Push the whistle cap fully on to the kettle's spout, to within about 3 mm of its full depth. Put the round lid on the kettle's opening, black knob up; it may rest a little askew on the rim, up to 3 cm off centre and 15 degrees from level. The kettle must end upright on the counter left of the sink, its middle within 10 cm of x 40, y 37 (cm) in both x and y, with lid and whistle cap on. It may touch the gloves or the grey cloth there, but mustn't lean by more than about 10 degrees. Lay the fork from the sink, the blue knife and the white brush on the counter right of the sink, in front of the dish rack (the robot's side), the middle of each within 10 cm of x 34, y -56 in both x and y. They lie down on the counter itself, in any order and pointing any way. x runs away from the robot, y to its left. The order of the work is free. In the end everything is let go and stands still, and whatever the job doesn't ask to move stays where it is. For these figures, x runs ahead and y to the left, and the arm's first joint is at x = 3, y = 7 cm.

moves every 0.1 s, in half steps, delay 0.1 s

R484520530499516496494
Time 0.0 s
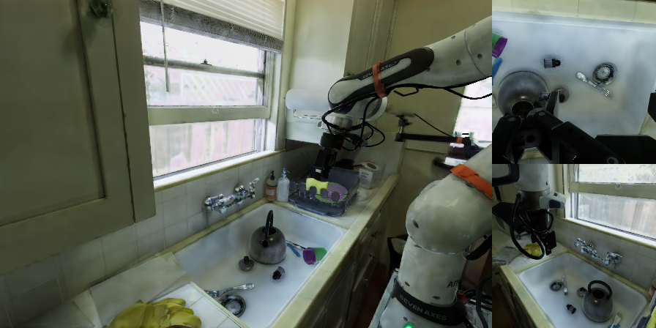C517 R568575448481598489444480420089e633481350

R466542560499532492494
R445568596498556486487
R432584620497570479491
R422594635493570477487
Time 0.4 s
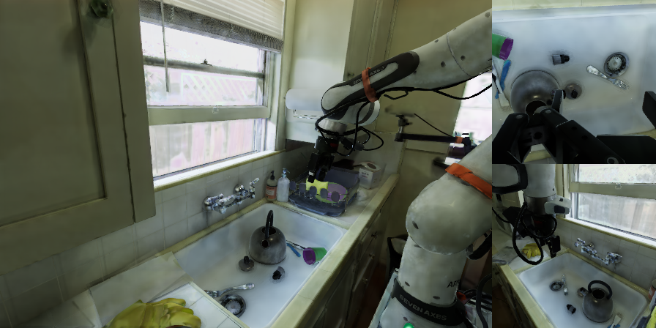C517 R565580455481598494430482431077e627479356

R417598642491568479494
R416600648488568480488
R417600653488568480493
R417598653488570480490
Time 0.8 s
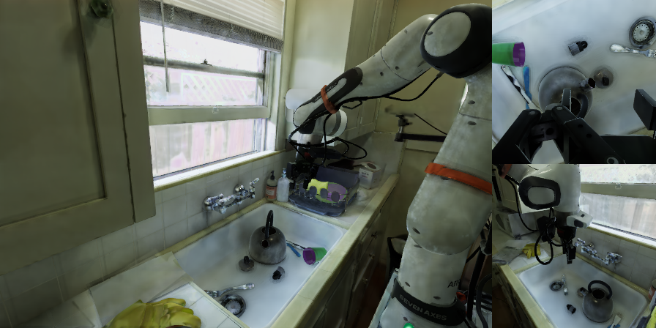C517 R553595475489599495408487464060e603478379

R415598652488572480500
R413600652486572482500
R414600648484572484500
R422608635482566485500
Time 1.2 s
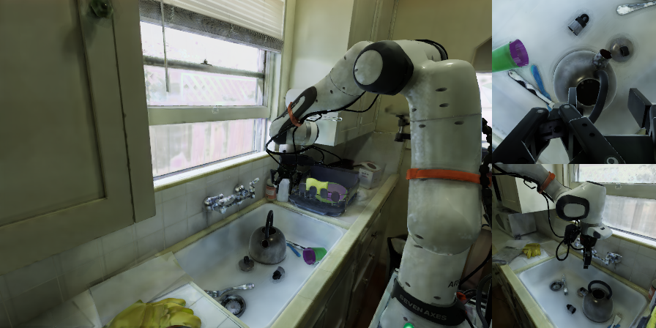C517 R543607493493600493400493495056e585487396

R433618622483560488500
R456612589487542490500
R474602559491526493500
R486566532492514497500
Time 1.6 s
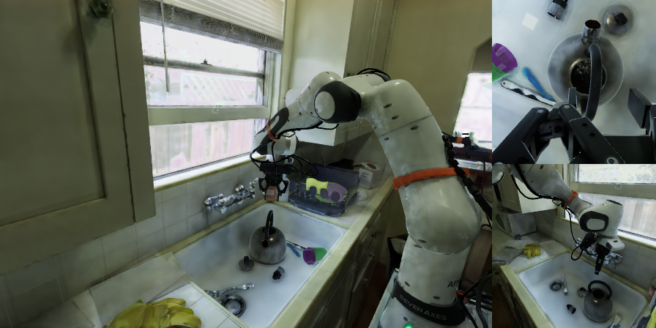C517 R534623508496599489402499521056e571503412

R490530517494508499500
R491504509496506501500
R491492505496506501500
R494492501496506503500
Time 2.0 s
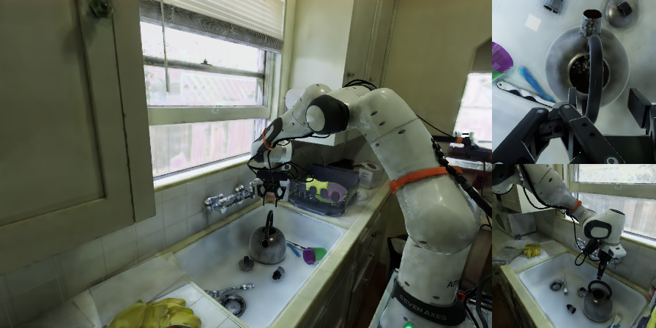C517 R533630511498599489403500524056e568509416

R496494497494504501500
R498498498496504501500
hold
hold
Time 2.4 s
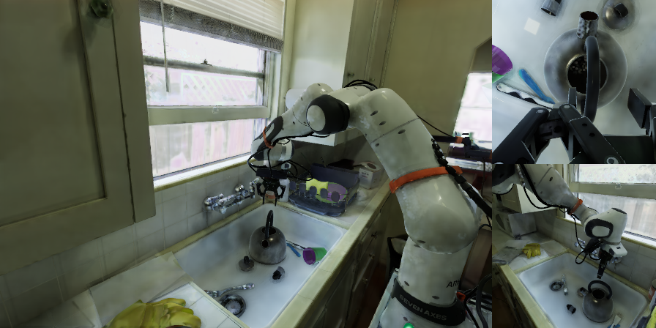C517 R533629511497599487403500525056e568509417

hold
hold
hold
hold
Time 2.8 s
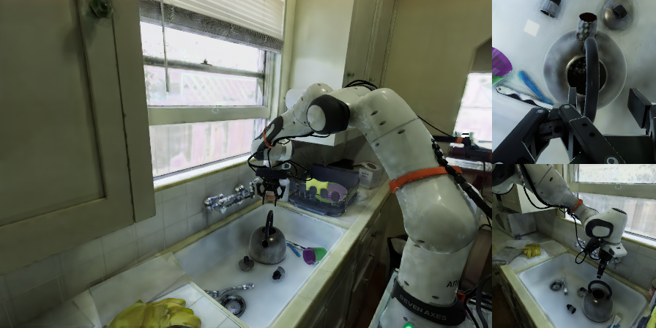C517 R533629511496599487403500526056e568510417

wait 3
R503526504
R509552509
R509574511
R508586515
R504576515
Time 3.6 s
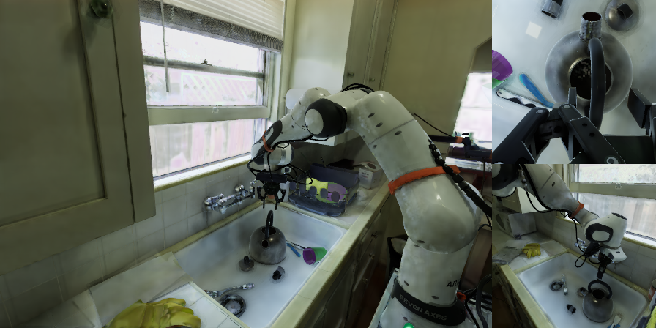C517 R534636510497599485404501527056e567513419

R500562514
R496536514504494503500
R494516513503494504500
R494502511503494504500
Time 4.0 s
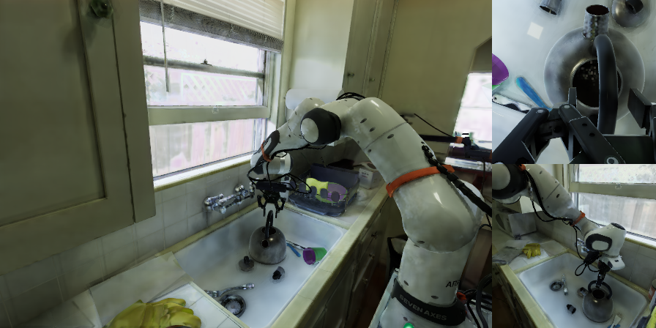C517 R535645511498599485404502528056e566518422

R497498510503494504500
R499498508503494504460
R499500506503494504460
R501500504504496503460
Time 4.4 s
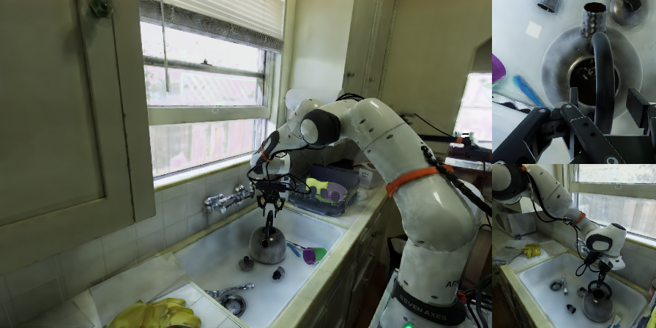C517 R534645512497599485404501528048e566518422

R502500502502496502460
R502500498500498500468
R501500496500500500478
R499500496500500500482
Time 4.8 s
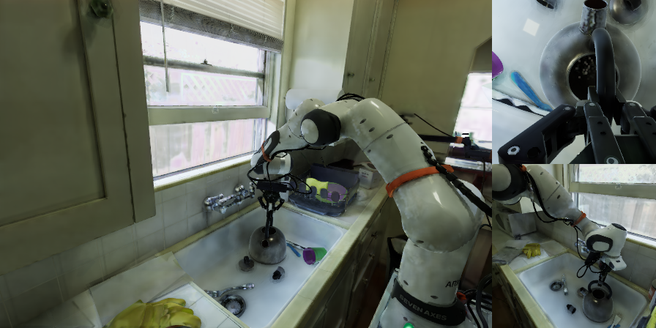C517 R534645512496599486403500526018e566518422

R499500496500500500482
R499500496500500500482
hold
hold
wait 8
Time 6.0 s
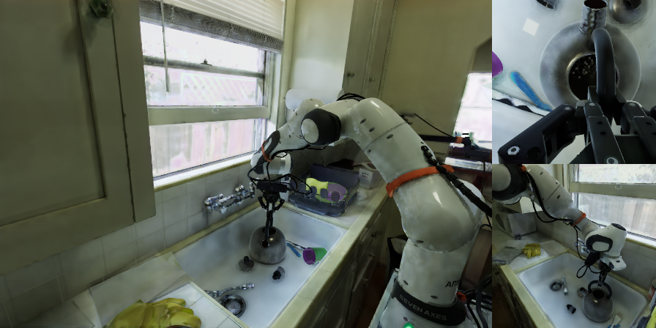C517 R534645512496599487403500526018e566518422

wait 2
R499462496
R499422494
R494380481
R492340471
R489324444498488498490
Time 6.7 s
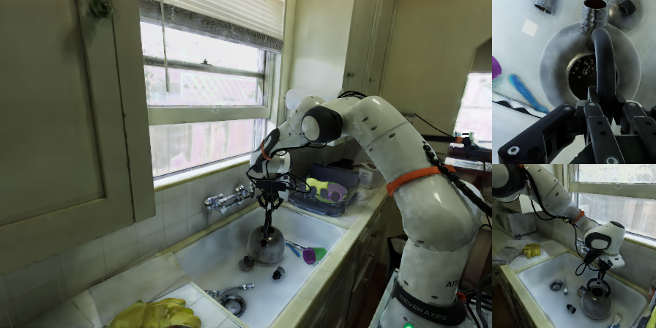C517 R531639510495599486403499524018e567513418

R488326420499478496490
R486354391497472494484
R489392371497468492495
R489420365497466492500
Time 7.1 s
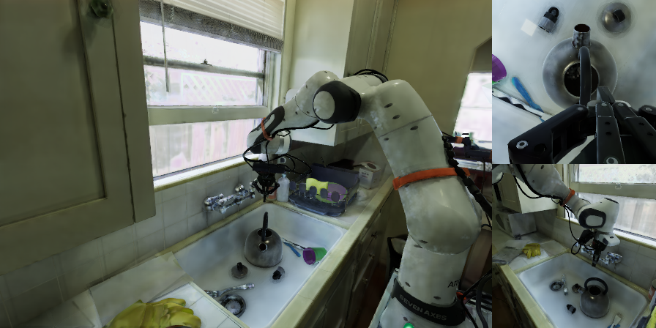C517 R525618499496599486401498513000e570501409

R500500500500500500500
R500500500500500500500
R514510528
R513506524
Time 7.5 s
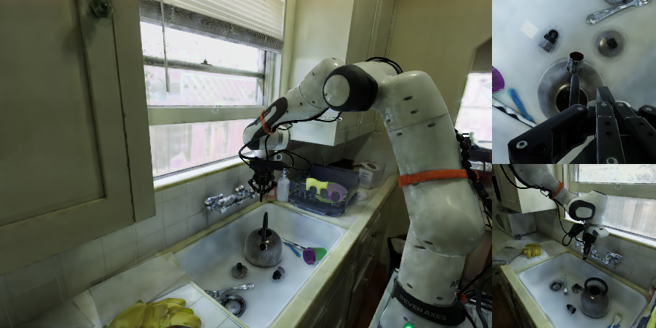C517 R521614488497599484400498506000e572495402

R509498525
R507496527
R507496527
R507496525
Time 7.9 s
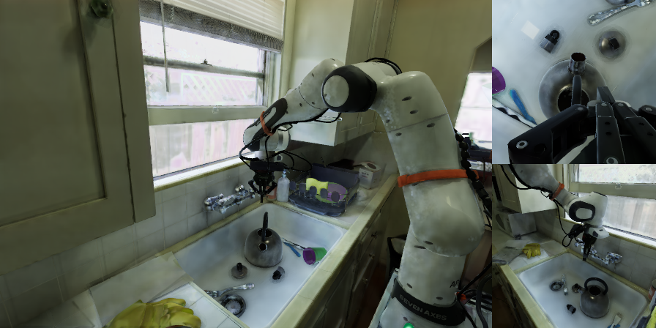C517 R521614488498599484400499506000e572495403

R507498523
R504500517
R501502508
hold
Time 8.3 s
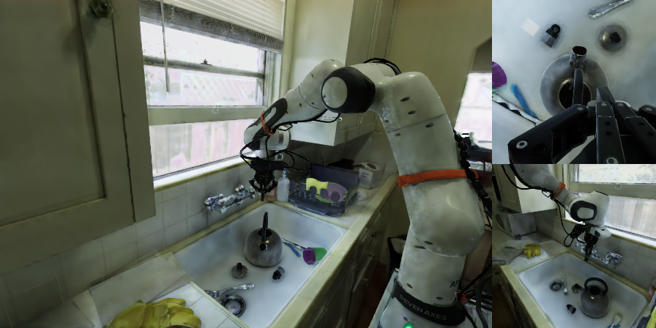C517 R522614491498599486400499507000e571496403

hold
hold
R503496496
R503496496
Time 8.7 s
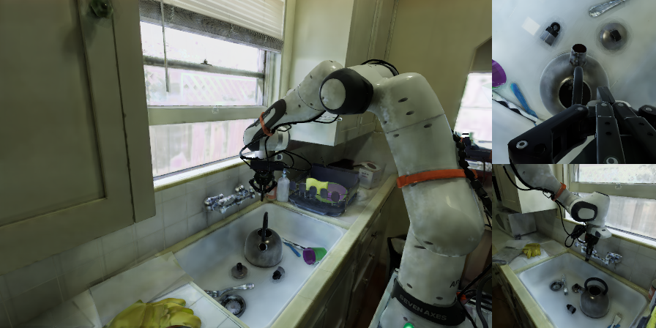C517 R522615492498599486400499507000e571496404

R509508509498502500519
R515520524500504498519
R521534541500506498536
R522542551502508498526
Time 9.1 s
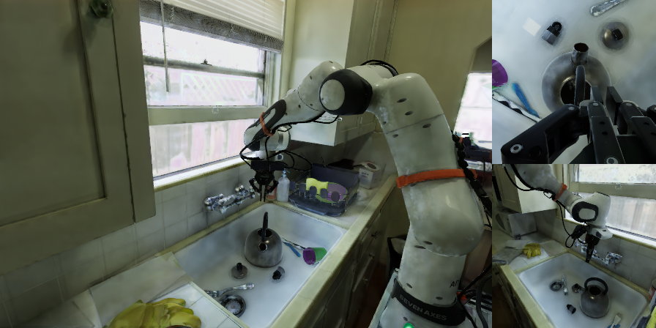C517 R523615493498599485400500508017e571497405

R522550559502510500534
R520554565502510500524
R517554569504510501515
R515554569506510501505
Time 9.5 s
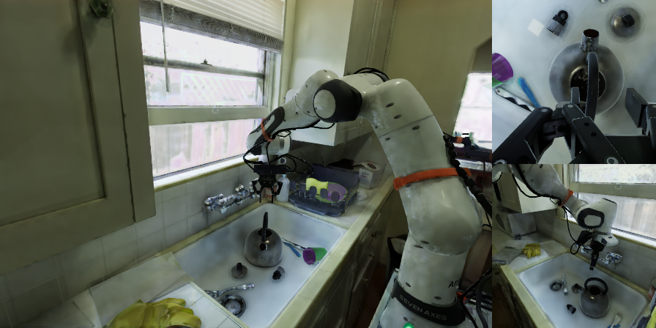C517 R528622500499599485401501512053e569502410

R503538551506508501500
R496524534504504503500
R489510519
R488502513
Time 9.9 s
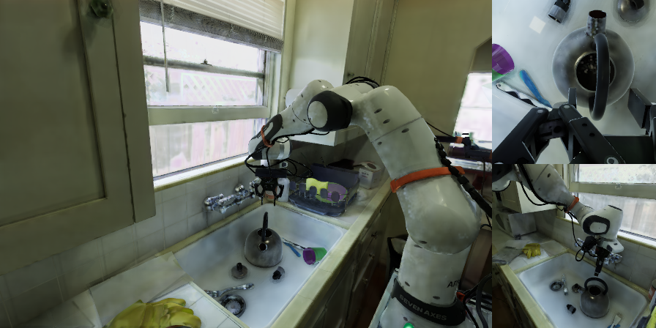C517 R531627506500599486401502515056e568507415

R491500509
R493500505
R496502503
R497504504
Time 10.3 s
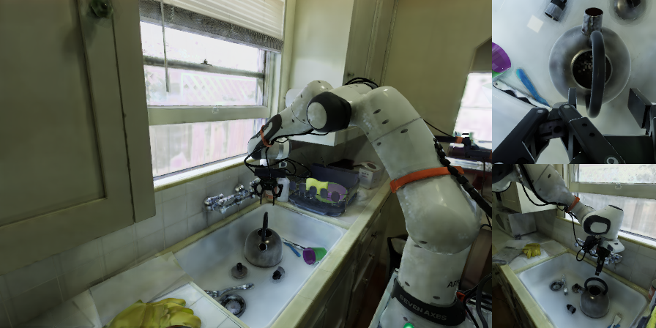C517 R530627507499599486401501515056e568508415

R499504504
hold
hold
hold
